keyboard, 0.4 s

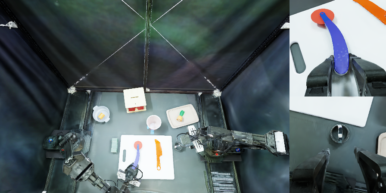R 276 995 165, -36 93 -10, -25 0 97, 41. L -45 1110 40, 36 52 78, 90 2 -43, 26. Camera 1134, 2 90 44, 100 -2 0

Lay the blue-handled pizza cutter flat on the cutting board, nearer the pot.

R> x1 L> x26
